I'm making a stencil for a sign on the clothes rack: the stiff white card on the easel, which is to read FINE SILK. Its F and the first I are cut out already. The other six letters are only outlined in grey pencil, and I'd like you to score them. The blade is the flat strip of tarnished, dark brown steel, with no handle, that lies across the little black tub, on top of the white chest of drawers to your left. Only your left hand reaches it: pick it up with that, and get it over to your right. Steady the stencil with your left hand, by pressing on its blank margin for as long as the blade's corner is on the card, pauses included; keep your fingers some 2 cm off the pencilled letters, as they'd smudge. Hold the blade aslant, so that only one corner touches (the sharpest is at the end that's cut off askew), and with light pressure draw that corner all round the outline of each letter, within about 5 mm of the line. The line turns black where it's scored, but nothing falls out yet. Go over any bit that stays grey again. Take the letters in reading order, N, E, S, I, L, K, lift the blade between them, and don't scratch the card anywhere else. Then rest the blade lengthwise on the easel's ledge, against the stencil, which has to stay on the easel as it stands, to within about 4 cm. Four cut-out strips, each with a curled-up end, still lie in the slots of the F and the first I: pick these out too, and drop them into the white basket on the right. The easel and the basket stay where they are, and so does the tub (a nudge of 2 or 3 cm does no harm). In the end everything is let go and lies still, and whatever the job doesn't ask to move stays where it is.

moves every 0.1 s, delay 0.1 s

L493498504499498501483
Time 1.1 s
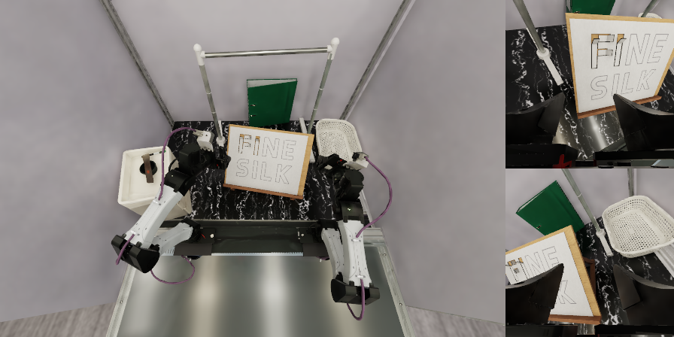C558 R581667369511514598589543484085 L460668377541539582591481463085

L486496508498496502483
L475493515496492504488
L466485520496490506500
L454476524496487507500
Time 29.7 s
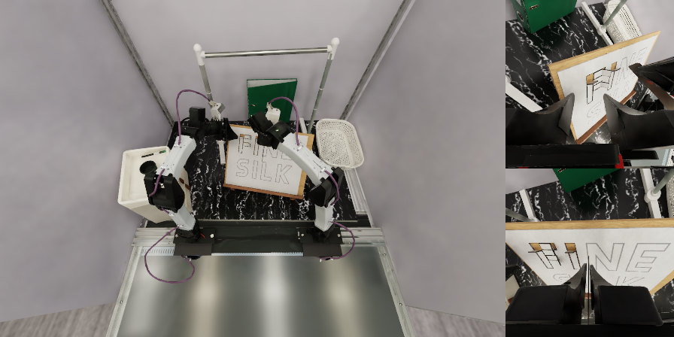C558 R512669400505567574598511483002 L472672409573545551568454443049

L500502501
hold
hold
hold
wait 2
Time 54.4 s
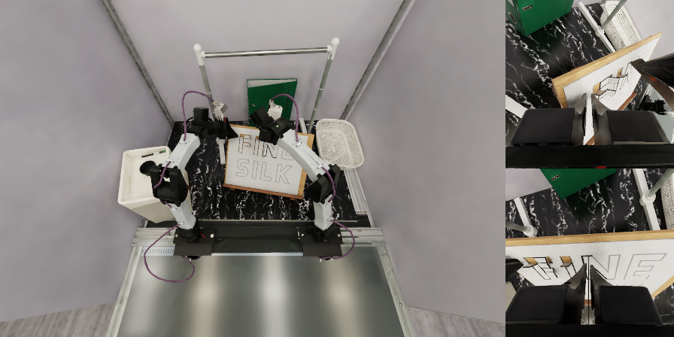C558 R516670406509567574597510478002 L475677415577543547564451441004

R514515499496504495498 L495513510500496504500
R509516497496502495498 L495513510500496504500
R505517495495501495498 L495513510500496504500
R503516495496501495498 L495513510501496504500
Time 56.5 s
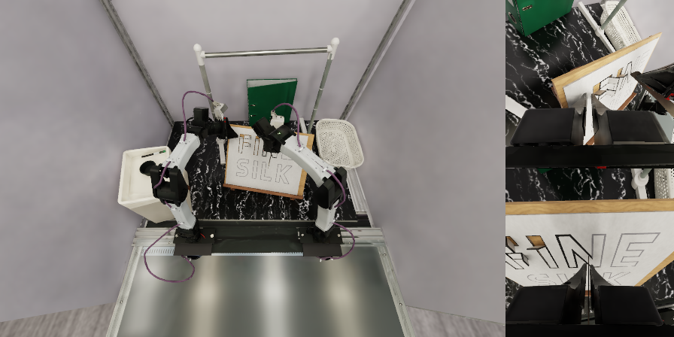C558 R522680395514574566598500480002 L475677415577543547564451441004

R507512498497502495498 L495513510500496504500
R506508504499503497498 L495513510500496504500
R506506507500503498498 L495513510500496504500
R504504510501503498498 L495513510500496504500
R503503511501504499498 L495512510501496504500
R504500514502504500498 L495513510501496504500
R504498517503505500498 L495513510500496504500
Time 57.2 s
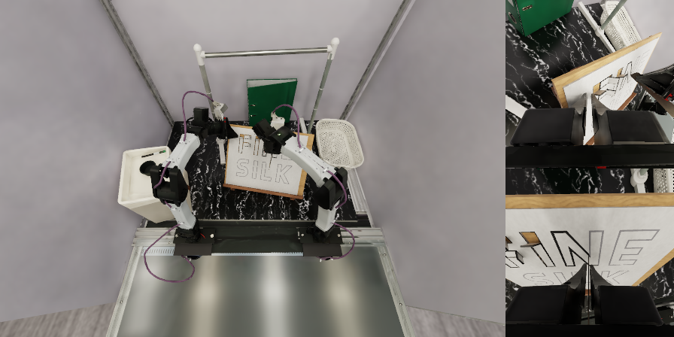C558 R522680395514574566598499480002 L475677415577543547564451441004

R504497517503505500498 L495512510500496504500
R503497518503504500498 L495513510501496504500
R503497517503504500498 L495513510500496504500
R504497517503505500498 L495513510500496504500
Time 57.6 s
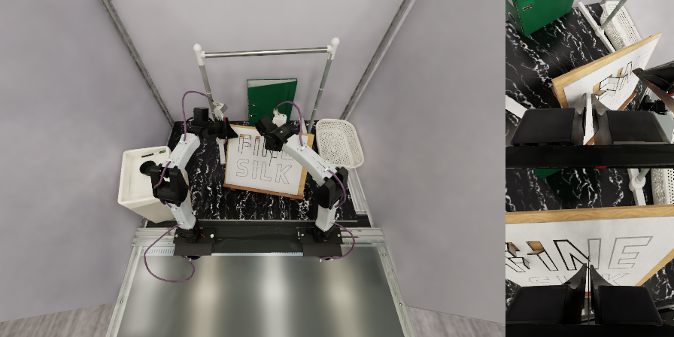C558 R523677397514573567597502477002 L475677415577543547564451441004

R503497518503505500498 L495513510500496504500
R502500515503504500498 L495513510500496504500
R503500515502504499498 L495513510501496504500
R504500515502504499498 L495513510500496504500
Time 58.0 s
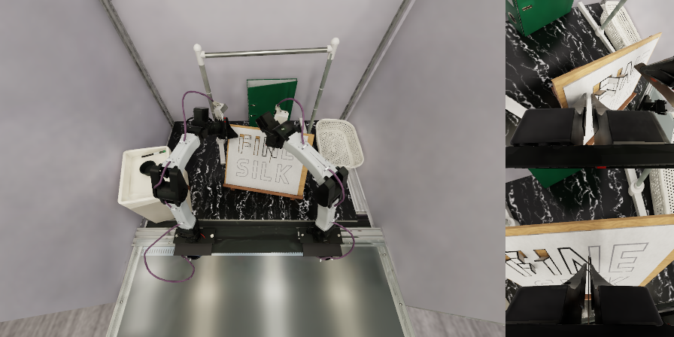C558 R524675400514571569597505476002 L475677415577543547564451441004

R505498517503505500498 L495513510500496504500
R506497517503505500498 L495513510500496504500
R505498517503505500498 L495513510500496504500
R505497518504505500498 L495513510500496504500
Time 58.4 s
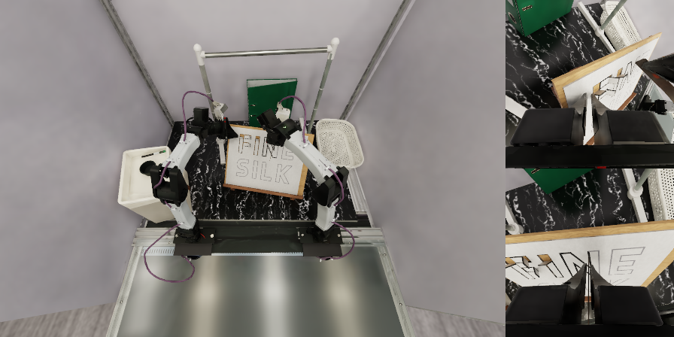C558 R525672402513570570596507474002 L475677415577543547564451441004

R505498517504505500498 L495512509500496504500
R504500515503504499498 L495512509501496504500
R505504511501504498498 L495512509500496504500
R506507507500504497498 L495512509500496504500
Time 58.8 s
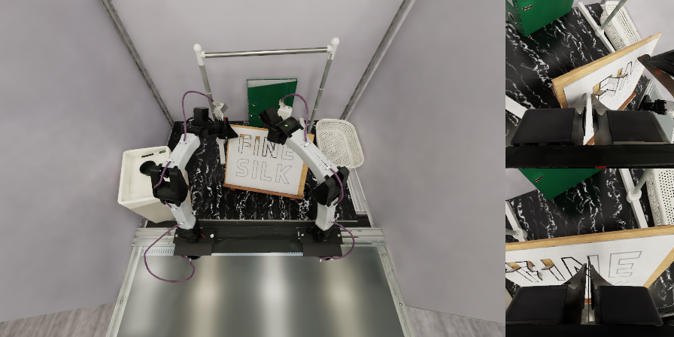C558 R525670404514569571596509473002 L475677415577543547564451441004

R507511503498503496498 L494512509500496504500
R509513500497503495498 L494511508500496504500
R511515498496503495498 L495511508500496504500
R515515497496504494498 L495511508500496504500
R518515497496505494498 L495511508500496504500
R521514497496505495498 L494511508500496504500
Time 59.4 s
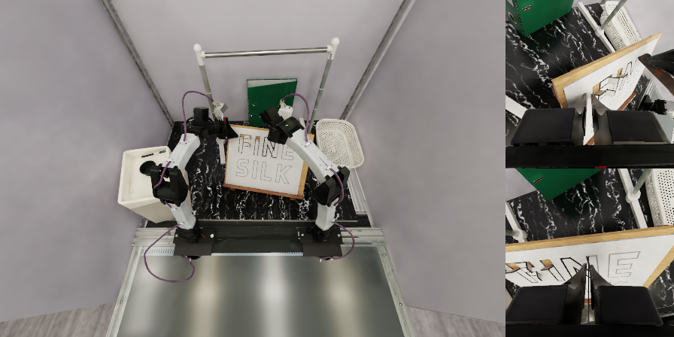C558 R526670404514569571596509472002 L475677415577543547564451441004

R523513498496506495498 L494511508500496504500
R525512498496506495498 L494510507500496504500
R516513498496504495498 L494510507500496504500
R509514496496502495498 L494510507500496504500
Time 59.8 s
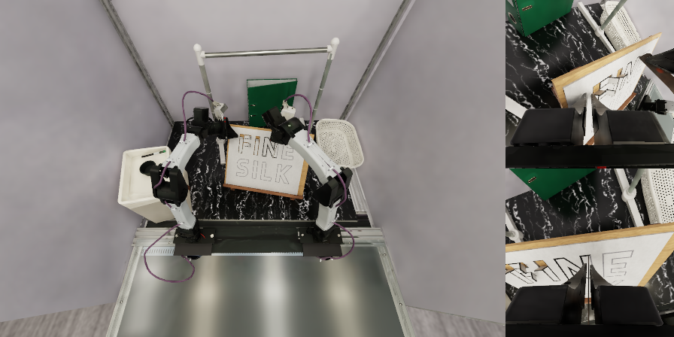C558 R529671403515570570595509471002 L475677415577543547564451441004

R503515496495501496498 L494510507500496504500
R499516495495500496498 L494510507500496504500
R497516494495499496498 L494510507500496504500
R498519492494499496498 L494510507500496504500
R498522489493499495498 L494510507500496504500
R497524487493498494498 L494510507500496504500
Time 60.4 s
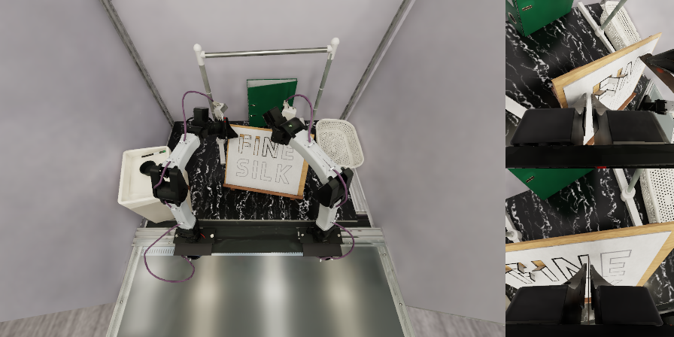C558 R530671402516570570595508471002 L475677415577543547564451441004

R497525486492498494498 L494510507500496504500
R499525486492498494498 L494510507500496504500
R499524486493498494498 L494510507500496504500
R500524486493498494498 L494510507500496504500
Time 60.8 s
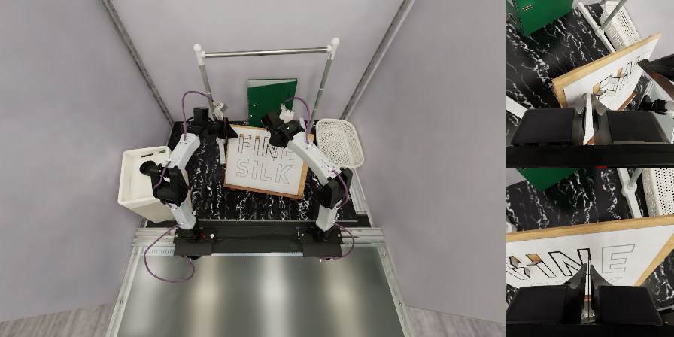C558 R528674400516572568596505473002 L475677415577543547564451441004

R499524486493498494498 L494510506500496504500
R499522487493498494498 L494509506500496504500
R499522487493498494498 L494510506500496504500
R500522487493498494498 L494510506500496504500
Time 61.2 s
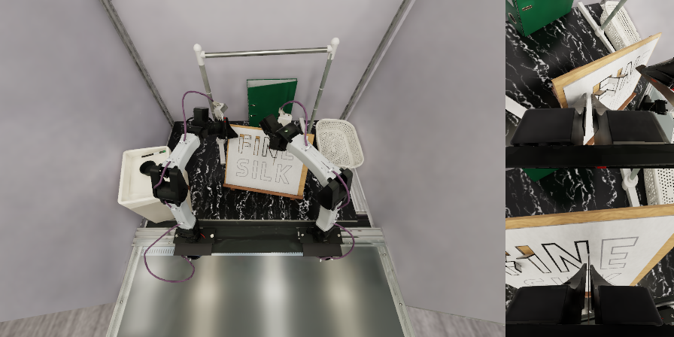C558 R528677397516574566597502475002 L475677415577543547564451441004

R501520488494499495498 L494509506500496504500
R501520488494499495498 L494509506500496504500
R500520488494499495498 L494509506500496504500
R500521487494498494498 L494509506500496504500
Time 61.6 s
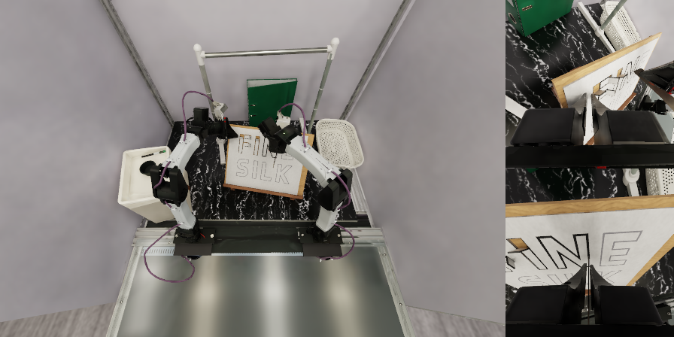C558 R528680394516575564597499476002 L475677415577543547564451441004

R499522487493498494498 L494509506500496504500
R499522486493498494498 L494509506500496504500
R500521487494498494498 L494509506500496504500
R500522485493498494498 L494509506500496504500
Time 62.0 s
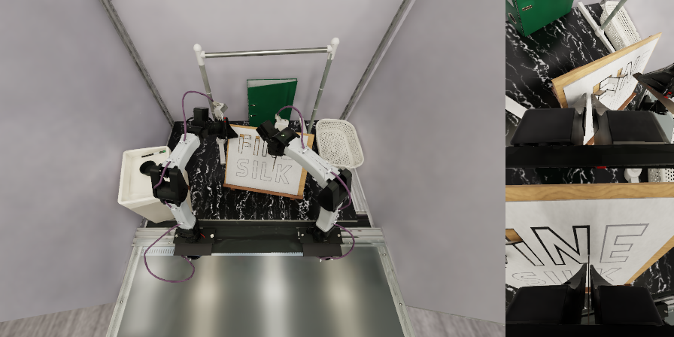C558 R527682392517576563598497478002 L475677415577543547564451441004

R500522485493498494498 L494509506500496504500
R500521486494498494498 L494509506500496504500
R501521486494498494498 L494509506500496504500
R501520487494498494498 L494509506500496504500
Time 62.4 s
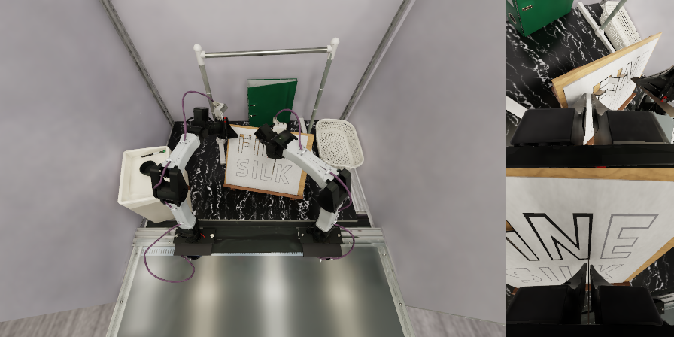C558 R526685389517578561598493481002 L475677415577543547564451441004

R501517489495499495498 L494509506500496504500
R502515491495499495498 L494509506500496504500
R501510492497499497498 L494509506500496504500
R501505493498500498498 L494509506500496504500
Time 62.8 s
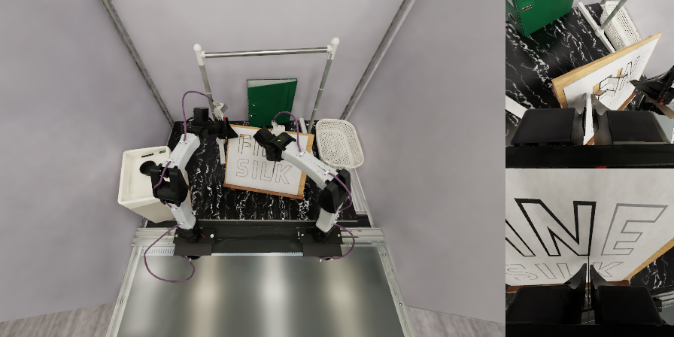C558 R526687387517578560598491482002 L475677415577543547564451441004

R501503494 L494509506500496504500
R501500492499499499498 L494509505500496504500
R500497489 L494508505500496504500
R500495487500498500498 L494509505500496504500
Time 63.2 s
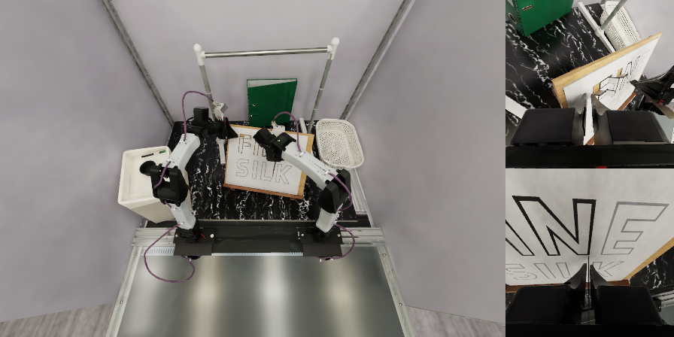C558 R526687387517579559598491483002 L475677415577543547564451441004

R500493490501498500498 L494509505500496504500
R502493493502499501498 L494509505500496504500
R502492498502500501498 L494508505500496504500
R502493501503500502498 L494508505500496504500
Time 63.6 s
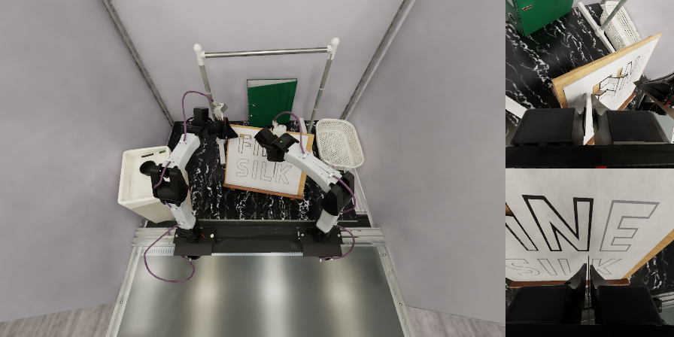C558 R526684385515577562598494484002 L475677415577543547564451441004

R502493503503500502498 L494508505500496504500
R502495503 L494508505500496504500
R502497502 L494508505500496504500
R501501501 L494509505500496504500
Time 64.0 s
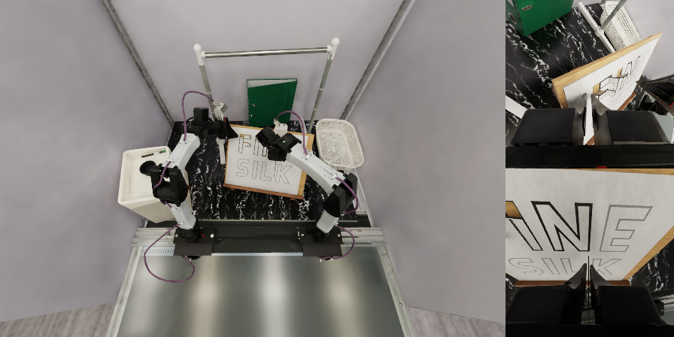C558 R526681385513576564599497484002 L475677415577543547564451441004

R501503500 L494508505500496504500
R500503499 L494508505500496504500
R500503499 L494508505500496504500
R501503499 L494508505500496504500
R501503500 L494508505500496504500
R501502500 L494508505500496504500
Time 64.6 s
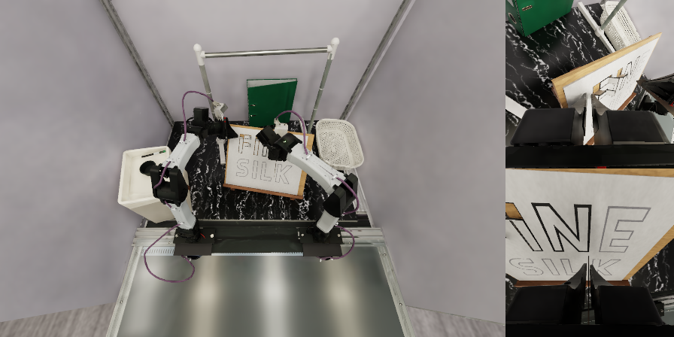C558 R526682386513576564599497484002 L475677415577543547564451441004

L494508505500496504500
L494508505500496504500
L494508505500496504500
R505486508503501503498 L494508505500496504500
R509472516507502506498 L494508505500496504500
R513461525511502509498 L494508505500496504500
R513450531514502511498 L494508505500496504500
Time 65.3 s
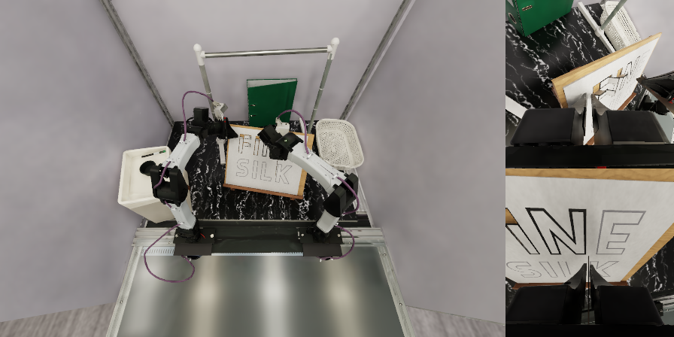C558 R529681388514575564598497482002 L475677415577543547564451441004

R509452536514500510498 L494508505500496504500
R507460540512500508498 L494508505500496504500
R503478526507499505498 L494508505500496504500
R500495511502498502498 L494508505500496504500
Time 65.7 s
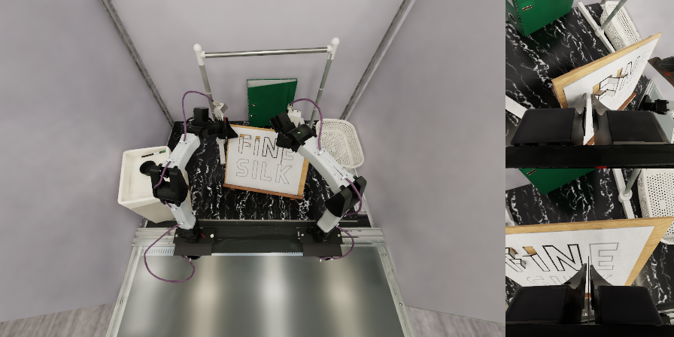C558 R535668398511567573597508478002 L475677415577543547564451441004

R497505502499496501498 L494508505500496504500
R495507500499495501498 L494508505500496504500
R496504501499496502498 L494508505500496504500
R498498502501496503498 L494508505500496504500
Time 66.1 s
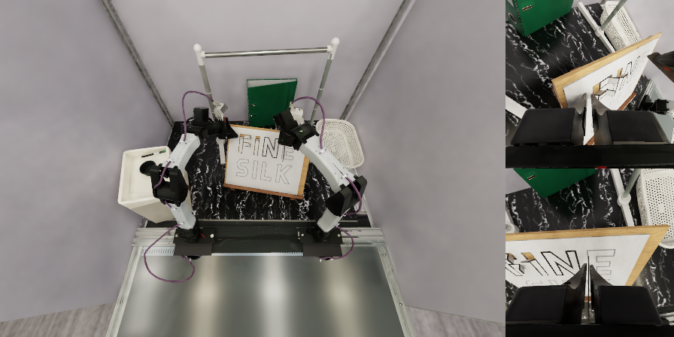C558 R536669399511568573597507479002 L475677415577543547564451441004

R498494502502497503498 L494508505500496504500
R499494501502496502498 L494508505500496504500
R497495501502497501498 L494508505500496504500
R496496501502497501498 L494508505500496504500
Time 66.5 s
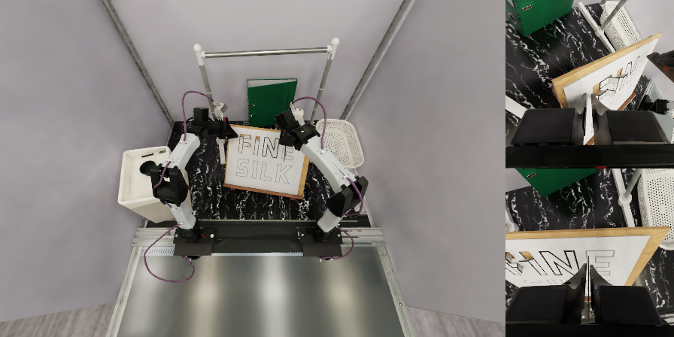C558 R537669399509568573598508480002 L475677415577543547564451441004

R496497501501498502498 L494508505500496504500
R496497501 L494508505500496504500
R496497506501500502498 L494508505500496504500
R497498512501502501498 L494508505500496504500
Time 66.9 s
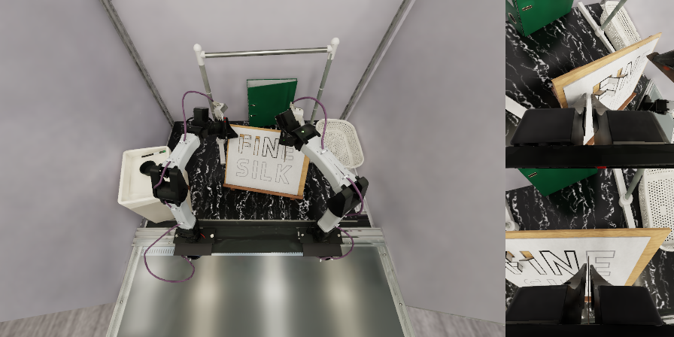C558 R537669399508568573598508482002 L475677415577543547564451441004

R499499513500503500498 L494508505500496504500
R498501514500503500498 L494508505500496504500
R499507512498503499498 L494508505500496504500
R501510510497503498498 L494508505500496504500
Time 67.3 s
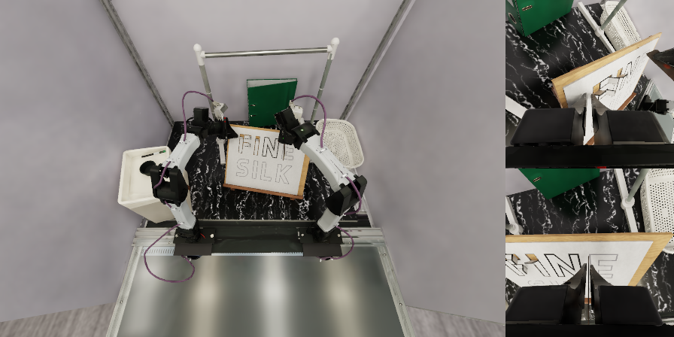C558 R536668401508567574598509482002 L475677415577543547564451441004

R502510509497503498498 L494508505500496504500
R503510508498503498498 L494508505500496504500
R501514499496502497498 L494508505500496504500
R498520490493500496498 L494508505500496504500
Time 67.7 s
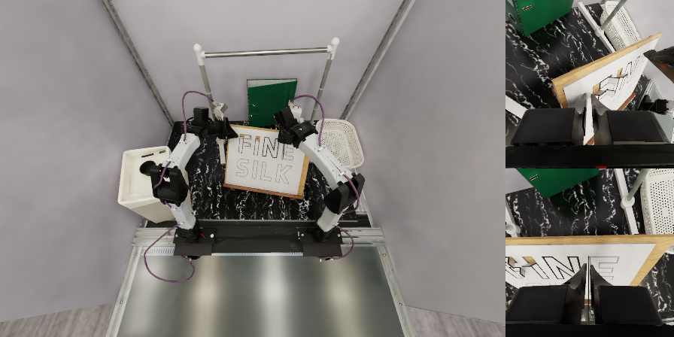C558 R536670403509568573598508481002 L475677415577543547564451441004

R498523488493499496498 L494508505500496504500
R499526486492499495498 L494508505500496504500
R499526485492499495498 L494508505500497504500
R499525487492499495498 L494508505500496504500
R499525486492499495498 L494508505500496504500
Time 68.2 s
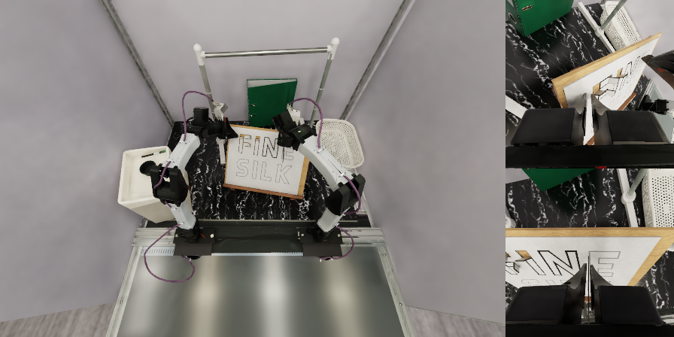C558 R535673400508570571598506483002 L475677415577543547564451441004

R499525486492499495498 L494508505500496504500
R499525485492499495498 L494508505500497504500
R500524485492499495498 L494508505500496504500
R500524485492499495498 L494508505500496504500
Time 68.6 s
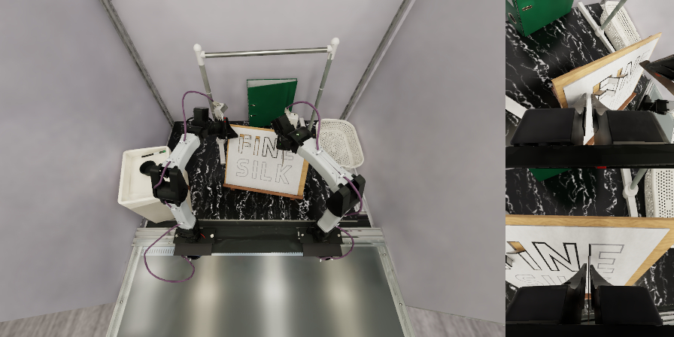C558 R534676396508572569599503485002 L475677415577543547564451441004

R501524485492499495498 L494508505500496504500
R501524485492499495498 L494508505500496504500
R500524485492499495498 L494508505500497504500
R500524485492499495498 L494508505500496504500
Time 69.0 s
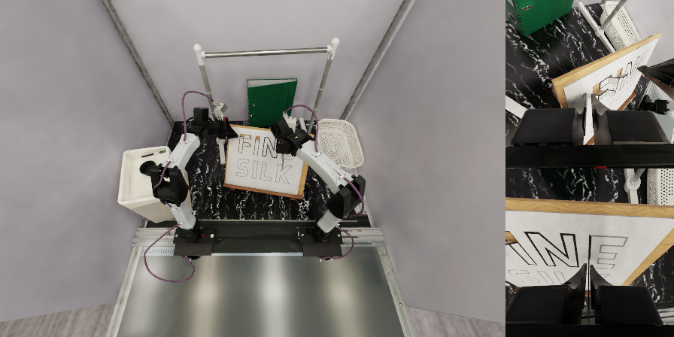C558 R534679393508574567599501487002 L475677415577543547564451441004

R499524485492499495498 L494508505500496504500
R499524484492499494498 L494508505500496504500
R500524484492499494498 L494508505500496504500
R501524484492499494498 L494508505500497504500
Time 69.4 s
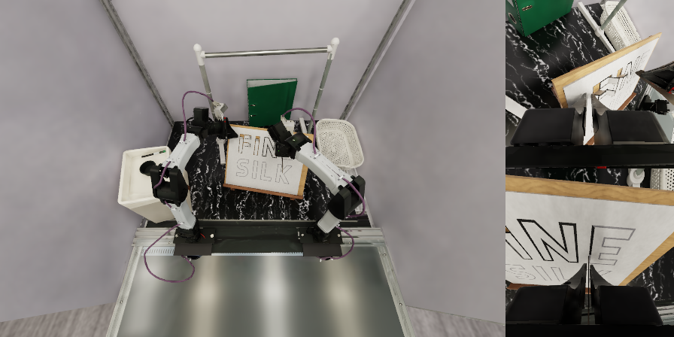C558 R532682390508575565599498490002 L475677415577543547564451441004

R502524484492499494498 L494508505500496504500
R503523484493499494498 L494508505500497504500
R503523484493499494498 L494508505500496504500
R509518490494502494498 L494508505500496504500
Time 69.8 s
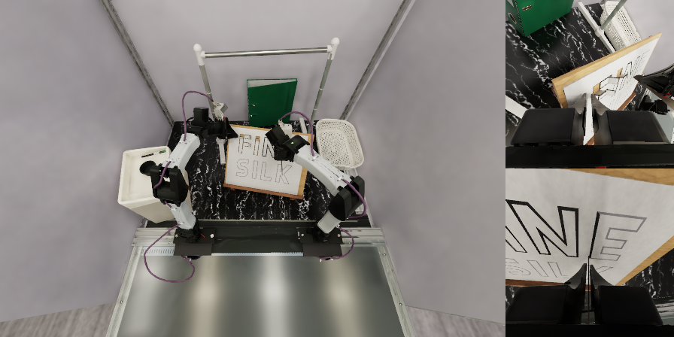C558 R532686387508577563600496492002 L475677415577543547564451441004

R516511498496505495498 L494508505500496504500
R521508499497506496498 L494508505500496504500
R525508497497507496498 L494508505500496504500
R529508496497508495498 L494508505500497504500
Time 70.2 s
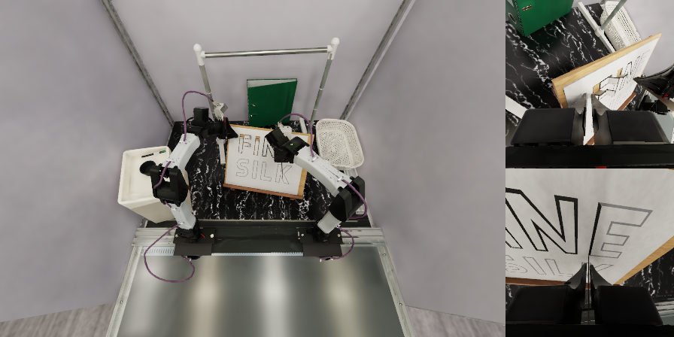C558 R532687386508578562600495493002 L475677415577543547564451441004

R530508496497508495498 L494508505500496504500
R529509496497508494498 L494508505500496504500
R530509495497508494498 L494508505500496504500
R530509494497508494498 L494508505500496504500
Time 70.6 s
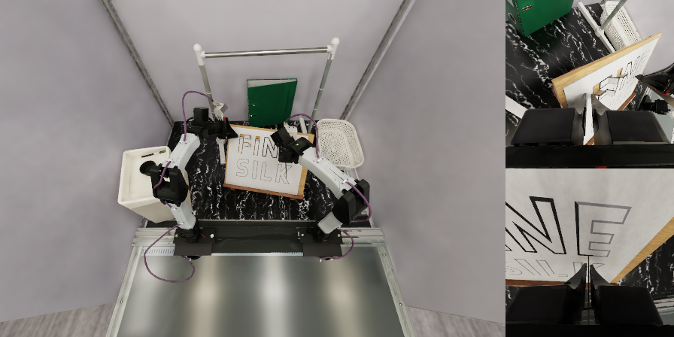C558 R538687385510579561599496489002 L475677415577543547564451441004

R530509494497508494498 L494508505500496504500
R530509494497508494498 L494508505500497504500
R530508494498508494498 L494508505500496504500
R526508495498507493498 L494508505500496504500
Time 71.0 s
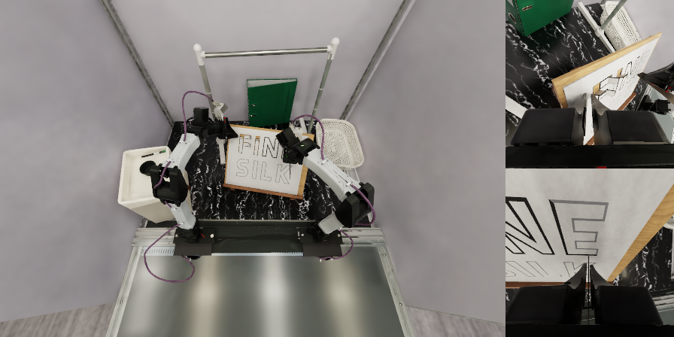C558 R543687384512579560599497485002 L475677415577543547564451441004

R522508496498506493498 L494508505500496504500
R510504496499503494498 L494508505500496504500
R503501495499501495498 L494508505500497504500
R502497492501500496498 L494508505500497504500
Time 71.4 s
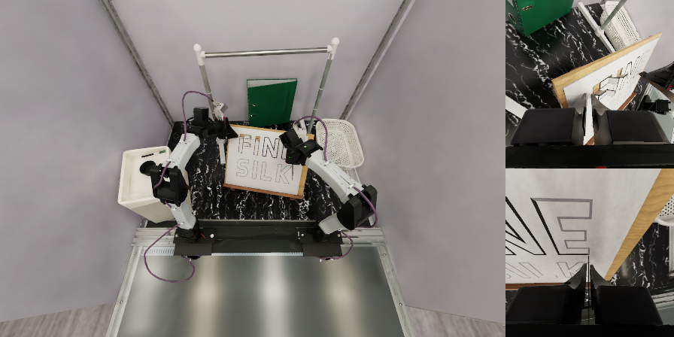C558 R546688383514579560598496482002 L475677415577543547564451441004

R504494488502500496498 L494508505500496504500
R504486492505500500498 L494508505500496504500
R505480498507501503498 L494508505500497504500
R505485502505502502498 L494508505500497504500
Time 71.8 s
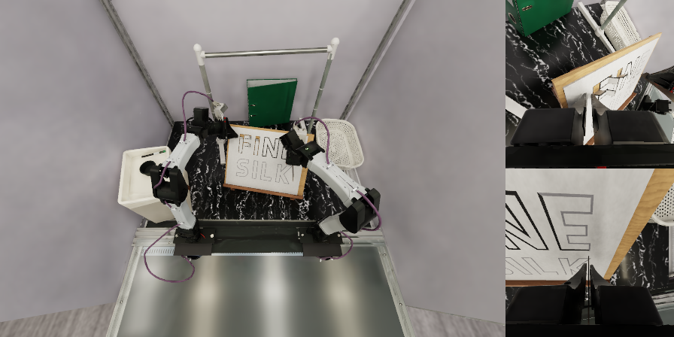C558 R545685381512577563599498484002 L475677415577543547564451441004

R504493504503501500498 L494508505500496504500
R502500504 L494508505500496504500
R502501503 L494508505500497504500
R502501503 L494508505500497504500
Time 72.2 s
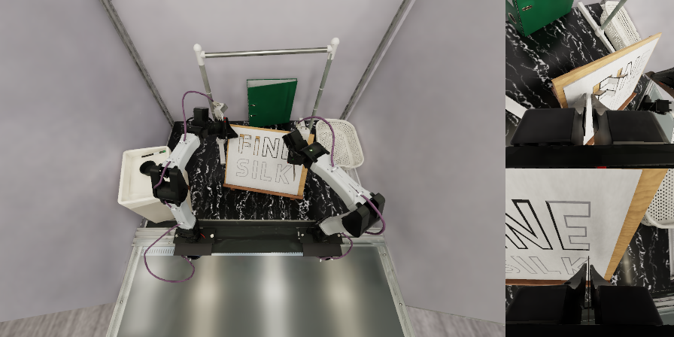C558 R546681381510574566599501484002 L475677415577543547564451441004

R502502502 L494508505500496504500
R502502502 L494508505500496504500
R502502501 L494508505500496504500
R501502501 L494508505500497504500
R501502501 L494508505500496504500
R501501501 L494508505500497504500
R502500501 L494508505500496504500
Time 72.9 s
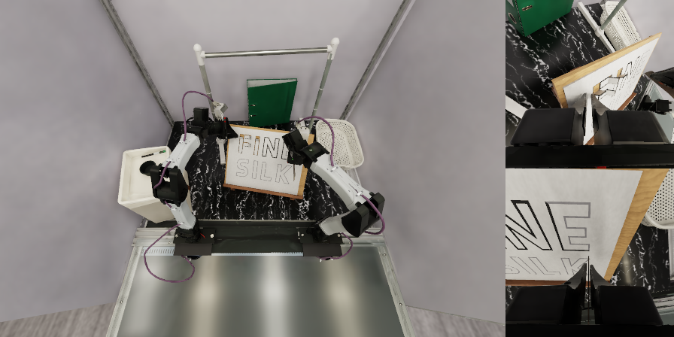C558 R546682381510575566599500484002 L475677415577543547564451441004

L494508505500496504500
L494508505500496504500
L494508504500496504500
L494508504500496504500
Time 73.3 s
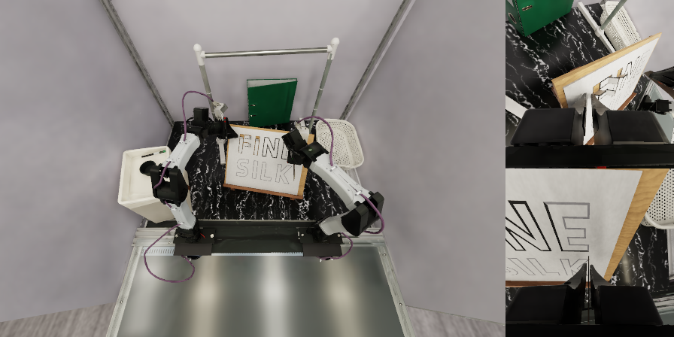C558 R546682381511575566599500484002 L475677415577543547564451441004

L494508504500496504500
R498496502 L494508504500496504500
R496493504501501501498 L494508504500496504500
R494491506 L494508504500496504500
R494492506501501501498 L494508504500496504500
R494492506501501501498 L494507504500496504500
